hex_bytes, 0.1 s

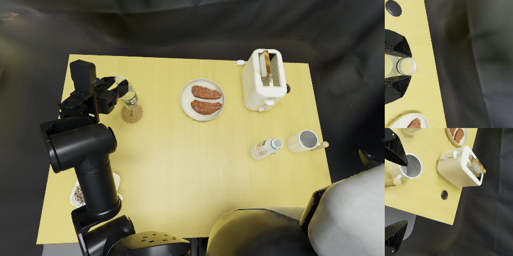R 644 622 137, -31 58 75, 92 -2 39, 92. L -205 627 345, 21 58 79, 97 0 -26, 29. Camera 866, 7 96 28, 100 -7 0

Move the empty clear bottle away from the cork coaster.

8008008008008008000008B080A9037F181280FC36
